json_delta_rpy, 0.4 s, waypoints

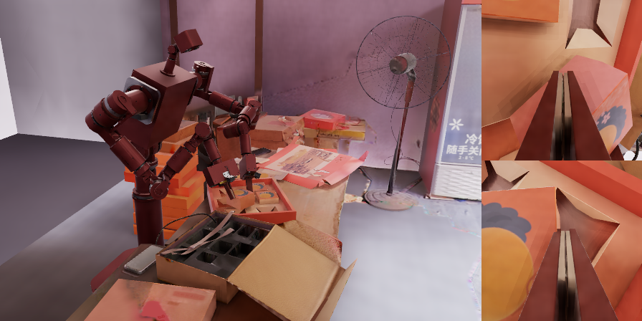R 391 -166 102, 51 -22 -83, -46 -89 -4, 0. L 436 -72 92, 28 -51 -81, 45 -68 58, 0. Camera 977 -1679 846, -32 88 -34, 94 34 0

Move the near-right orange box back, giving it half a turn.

{"right": {"position": {"x": 12.1, "y": -2.8, "z": 0.8}, "rotation": {"roll": -0.1, "pitch": 0.2, "yaw": 6.9}}, "left": {"position": {"x": 1.2, "y": -0.8, "z": 2.1}, "rotation": {"roll": -0.7, "pitch": 0.2, "yaw": -0.6}}}
